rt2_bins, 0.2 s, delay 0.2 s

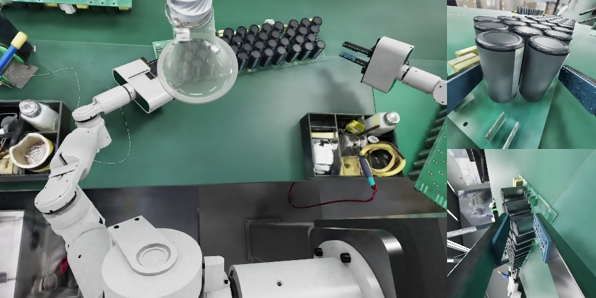R 619 -182 79, 67 61 -42, -38 -20 -90, 28. L 561 366 28, 60 -74 -30, -74 -66 13, 94. Camera 94 369 809, 25 -16 -96, -5 -99 15

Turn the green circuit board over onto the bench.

0 128 128 128 128 128 128 184 128 128 128 128 128 127 11
